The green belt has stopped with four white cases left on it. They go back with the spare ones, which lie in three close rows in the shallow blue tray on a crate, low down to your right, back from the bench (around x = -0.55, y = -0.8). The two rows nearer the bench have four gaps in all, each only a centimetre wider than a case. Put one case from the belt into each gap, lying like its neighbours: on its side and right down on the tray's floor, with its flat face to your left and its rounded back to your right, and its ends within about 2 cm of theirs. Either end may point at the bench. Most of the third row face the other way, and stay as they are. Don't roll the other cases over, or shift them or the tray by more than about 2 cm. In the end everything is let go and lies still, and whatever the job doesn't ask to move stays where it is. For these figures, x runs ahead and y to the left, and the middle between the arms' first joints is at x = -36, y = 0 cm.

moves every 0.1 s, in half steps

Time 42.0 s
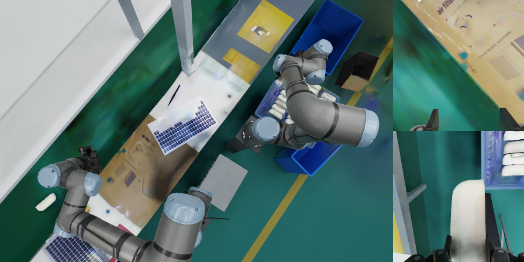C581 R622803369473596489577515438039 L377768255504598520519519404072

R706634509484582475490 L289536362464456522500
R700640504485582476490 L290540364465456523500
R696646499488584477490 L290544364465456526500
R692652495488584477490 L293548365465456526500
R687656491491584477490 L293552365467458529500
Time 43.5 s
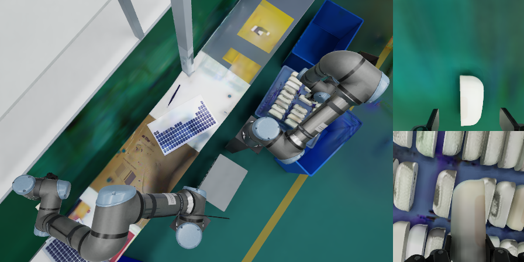C581 R700874369497600499461498408039 L306796208469591472566500425072

R528630494501548492490 L498512497
R512590496501532494490 L499506498
R505558496500520497490
R500532497500510497490
R500516497
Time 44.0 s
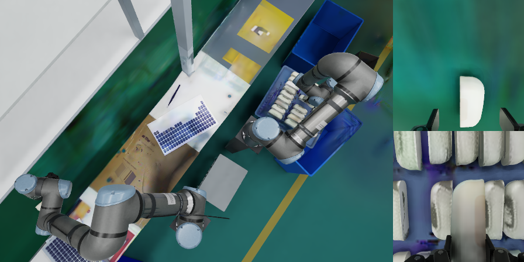C581 R702887368500600500446500416039 L305798208469590471567500426072

R499508498
R499506498
R498504497
R496502498
hold
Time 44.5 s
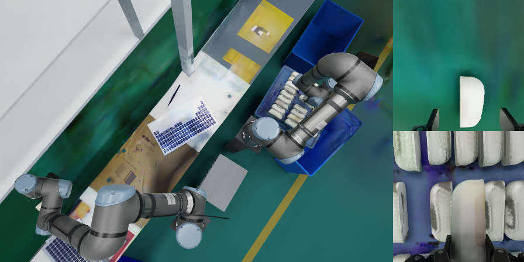C581 R702888368501600500446500416039 L305798208469590471567500426072

hold
hold
hold
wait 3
R502518499501498502490 L500512493
R500536497502496503490 L501528484
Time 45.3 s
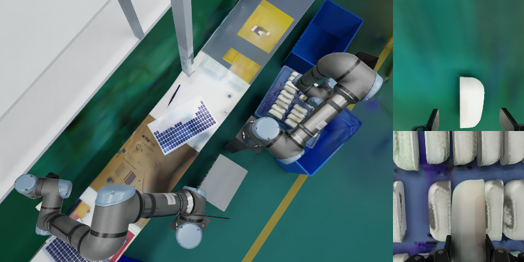C581 R702889368500600500446500416039 L305798208469591471567500426072

R500552497 L494552475
R500562497 L491576467502502499500
R500566497 L486582468
R499568498 L483582470
R500562500 L482570476
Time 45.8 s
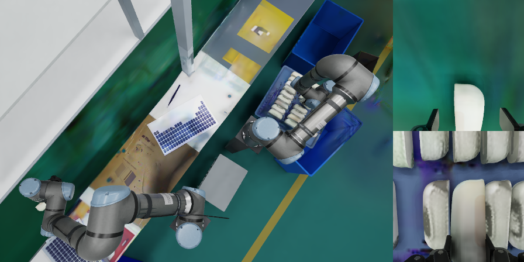C581 R702897368499600500447500415039 L304807204469591472567500425072

R500556500 L486558481
R500540500 L489542486
R500528500 L491526492
R502516499500500500514 L494514495500500500460
R502510499500500500513 L496508498500500500460
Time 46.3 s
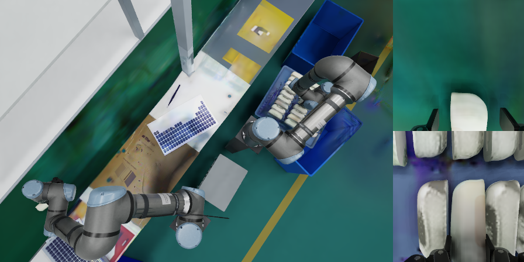C581 R702903368499600500447500415039 L302813202469591472567500425072

R502506499500500500513 L499504498500500500460
R500504500500500500513
R500502500500500500513 L499502498500500500460
L500502500500500500460
L500502500500500500462
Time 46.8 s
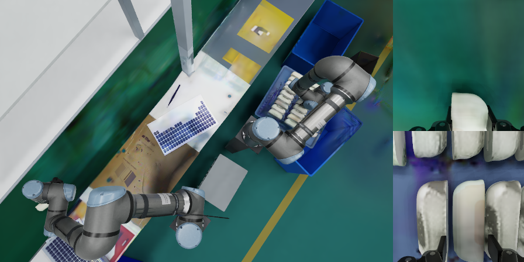C581 R702903368499600500448500415052 L302813202469591472566500425039

L500502500500500500462
L502502499500500500462
hold
hold
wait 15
R500478500500500500512 L503478500
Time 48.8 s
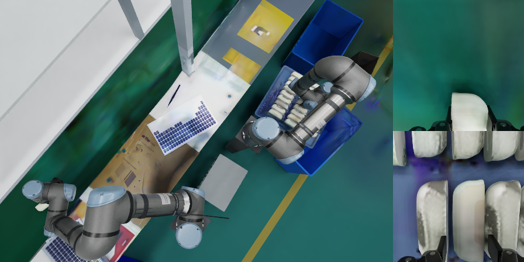C581 R702903368499600500447500415052 L302813202468591472566500425038

R500454500500500500512 L503456500
R496408501500506500512 L523418515499506496490
R490366503498510501512 L541382529498514494490
R463330507497520502500 L585378561497536485490
R440306512495528504500 L628386589495554476490
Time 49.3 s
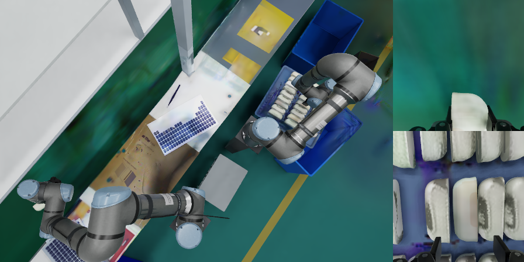C581 R700888368499600500444499417064 L307802205470592473562497421038

R413296517494536505500 L664408610495568469490
R394292521491540504500 L685424627497578465490
R378294523491544504500 L697440633497584465490
R367298526491544504500 L705450637498586464490
R360302526490546503500 L708458637499588466490
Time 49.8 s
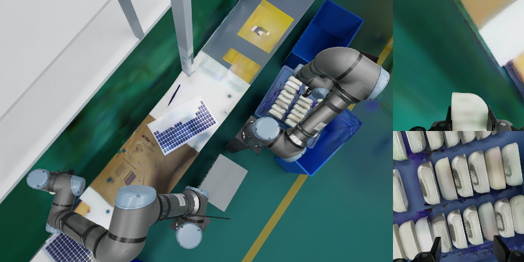C581 R685857372496600496428495431064 L333792223478596482525488404038

R354304528490546503500 L709464639501588467490
R350306529490546503500 L709468639503590470490
R348308530490546503500 L712472639504590472490
R344312528490544503500 L712474639507590475490
R341314528490544503500 L712476639509592476490
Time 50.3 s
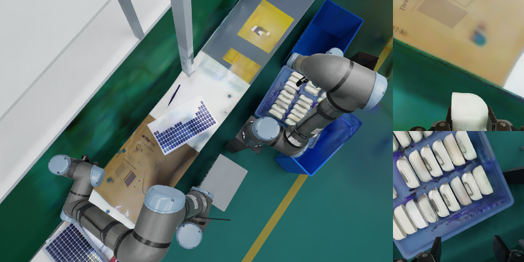C581 R663828377493599492414490450064 L364787244487599492477489403038

R335318522488544501500 L712478639511592477490
R330322519488544501500 L712480639512592479490
R322330512488546501500 L712480639514592482490
R318336505488546501500 L712480639515592484490
R309346497487546500500 L712480639517592485490
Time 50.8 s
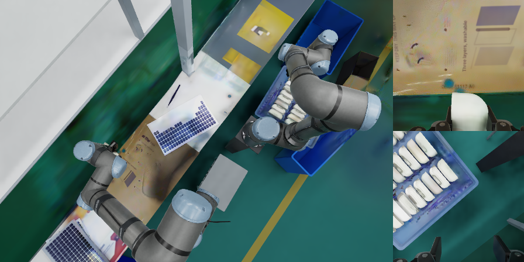C581 R637801380490599488405487472064 L395785265497600502434499425038

R302352492487544500500 L712482639519592486490
R297364484487544500500 L713482636522592489490
R291372476487544500500 L713482636523592491490
R285386468486544498500 L713480636525592494490
R281396460486544498500 L713480636526592495490
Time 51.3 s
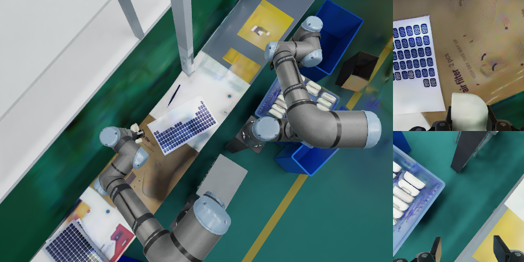C581 R606781378487598484401487496064 L427783286506599512407510464038

R277408451486544498500 L712480639528590497490
R275418445486544498500 L712480639530590497490
R272430437485544496500 L712480639532590499490
R272440430485544496500 L712482639533588501490
R270452424485544496500 L712480639535588504490
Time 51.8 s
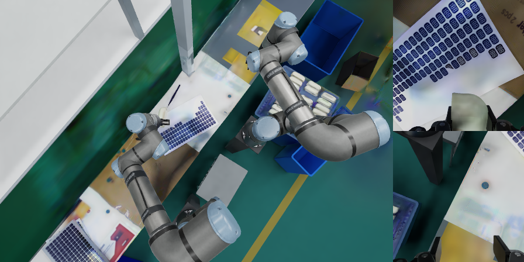C581 R572769370485597480403489519064 L458780307516596522402513512038

R271462418485544496500 L711482638536588505490
R270470414485544496500 L697482628535580507490
R269478410484544495500 L684482621535574507490
R271480408484544495500 L651486597529560506490
R269482407484544495500 L623488578524548505490
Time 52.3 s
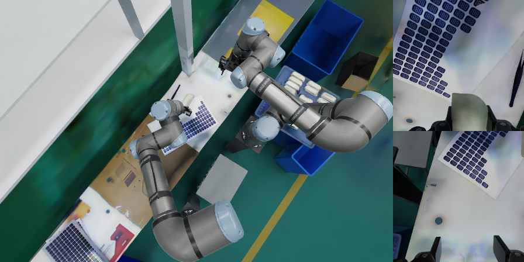C581 R537764358482596477409493542064 L486778326524592531414505551038

R287486414484540495500 L584490553518532504490
R299484420486538495500 L552492534510520503490
R337488434489530496500 L529494519507512502490
R366490447490524497500 L514494509503506500490
R411494464493516498500 L506496505
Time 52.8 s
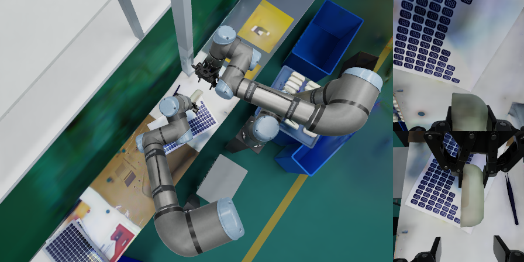C581 R510762347480594474418499558064 L494778331526591533420501560038

R443496477496510498500 L505496504
R469498488 L502496503
R484498495
R492500499
R494500502
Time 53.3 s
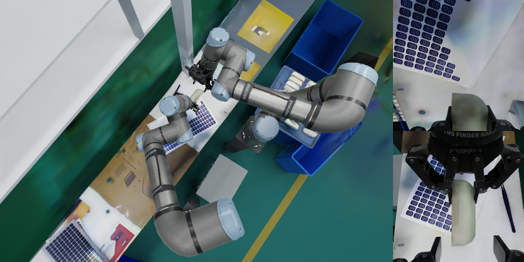C581 R505762344480594473420500561064 L494777332526591533421501561038

R496500501
hold
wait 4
R502514496
R501528492
R498550484
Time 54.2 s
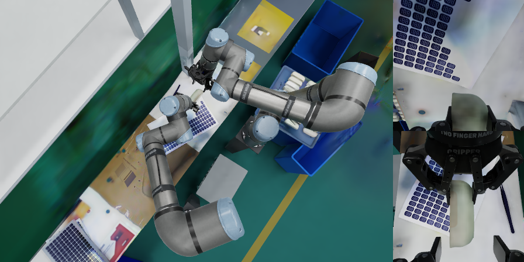C581 R504763344479594473420500561064 L494777332526591533421501561038

R496568478497502500500
R493572478
R492570479
R491560482
R493550483
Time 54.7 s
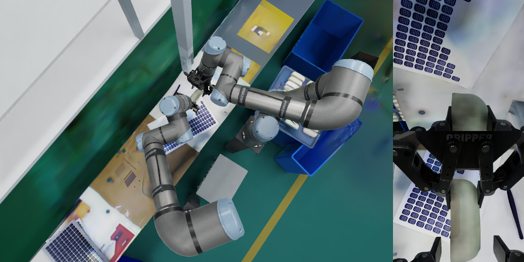C581 R503773342479594473421500561064 L494777332526591533421501561038

R496536488
R498524491
R501514494499500498460
R500508497499500498460
R500504497499500498460
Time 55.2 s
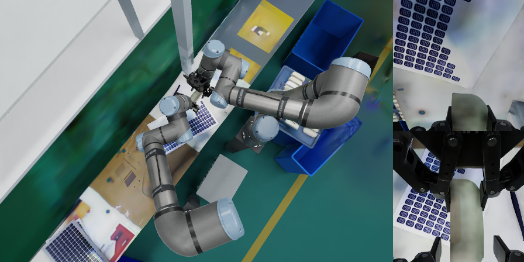C581 R502776340479594472421501561058 L494777332526591533421501561038

R500504497
R502502499500500500460
R502500499500500500461
R502500499500500500461
R502500499500500500461
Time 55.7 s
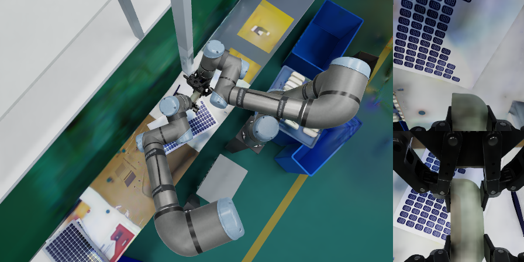C581 R502776340480594472421501561039 L494777331526591533421501561038

hold
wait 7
L500500500501500502526
L500500500501500502526
L500500500501500502526
L500498500501500502526
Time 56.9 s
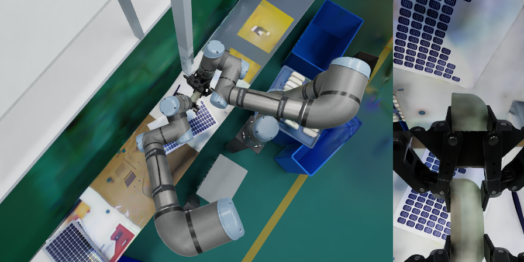C581 R502777340480594472421501561039 L494777332526591533421501561047

L500498500500500500525
L500500497500500500509
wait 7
L494482495
L488462487
R522498509500504497490 L473424467
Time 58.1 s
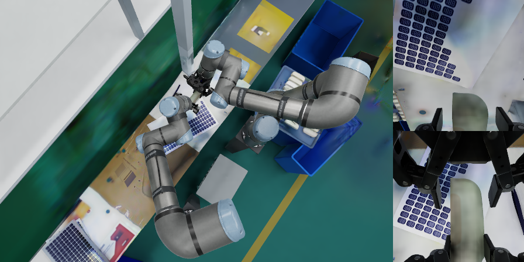C581 R502776340480594472421501561039 L494777331526591533421501561064

R543498515500506497490 L460390453
R590494528500514493490 L440364425500500500524
R630494538500520490490 L423350403500500500524
R671492550500526487490 L416358393500500500524
R700490559499530486490 L415370389500500500524
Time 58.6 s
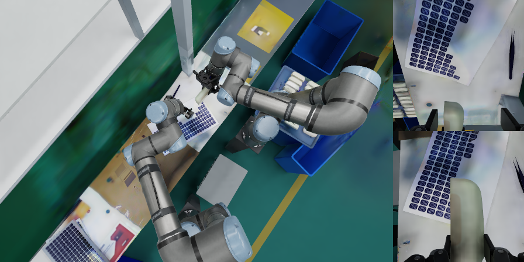C581 R516775345481595474426503567039 L484757319526591533421501561081

R718490563499534486490 L429398403500500500513
R729490564499534486490 L441420420
R735496565499536486490 L460446445
R738500563499536486490 L475466466
R738510560499538486490 L487482482
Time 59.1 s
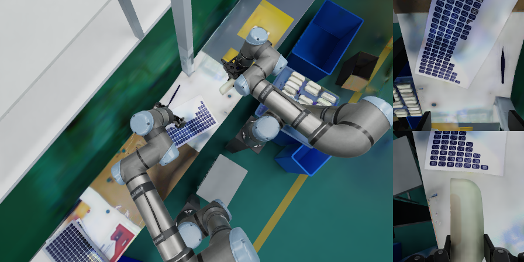C581 R550774356483596477440508579039 L476746308526591533421501561088

R739516557501538484490 L494490492
R738528556502538486490 L496494498
R738538553502538486490
R737552549500536487490
R736562547500536487490
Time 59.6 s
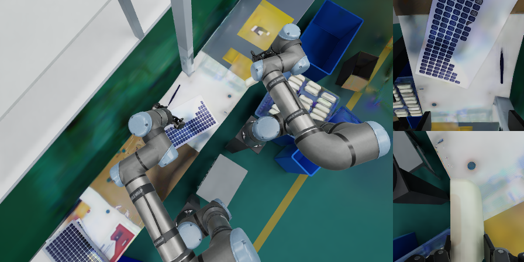C581 R585778365486597481457511590039 L476744307526591533421501561088

R734574544500536487490
R731582540500538487490
R726594537502538489490
R724602534503538488490
R720612529503538488490
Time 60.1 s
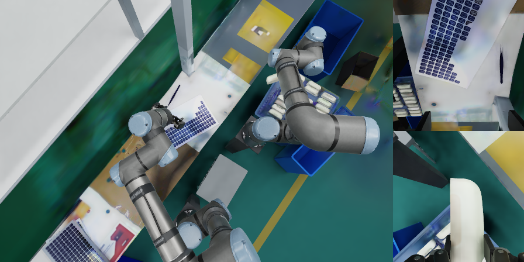C581 R620790372489598485476513596039 L476744308526591533421501561088

R716620527503538488490
R712628525504538489490
R709636520503538490490
R705644518503538490490
R701648516503538490490
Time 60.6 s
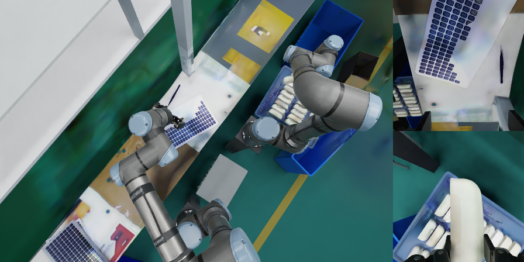C581 R651809376492599488497511599039 L476745308526591533421501561088

R697654514503538490490
R694658513504538489490
R693660512506538491490
R690664511506540491490
R687666511506540491490
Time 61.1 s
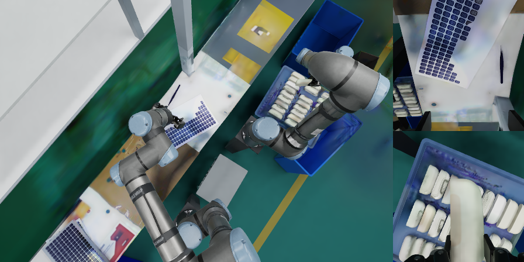C581 R681832379495600492517509598039 L476745308526591533421501561088

R684668511504540492490
R682672510505538494490
R676676509505538494490
R669682510505538494490
R660690508507538492490
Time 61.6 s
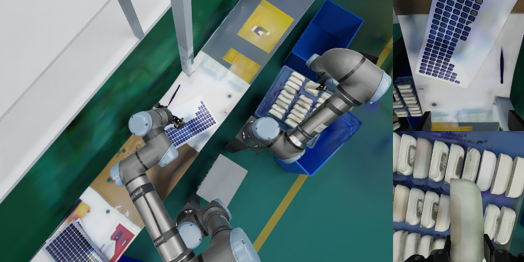C581 R708857381498600496537505593039 L476745308526591533421501561088

R626688506505536494490
R594686503505534494490
R557660500505528496490
R532636499505522496490
R513594498503516498490
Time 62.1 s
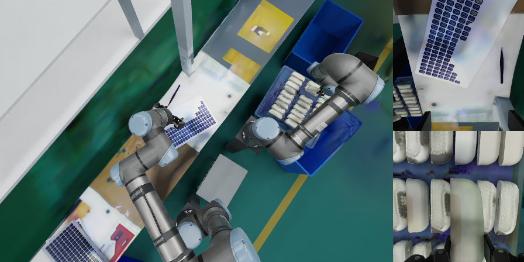C581 R722882382500600499551501586039 L476745308526591533421501561088

R506560498502510499490
R500534497
R499518498
R499510498
R499506498
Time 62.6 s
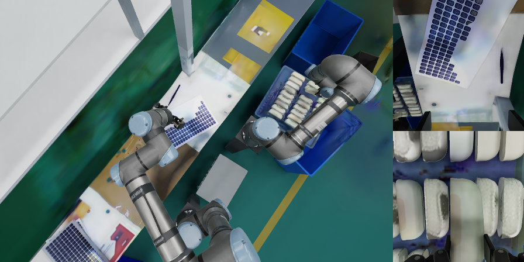C581 R722888382501600499554500584039 L476745308526591533421501561088

R499504498
hold
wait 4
R496516498
R493532498
R493548498
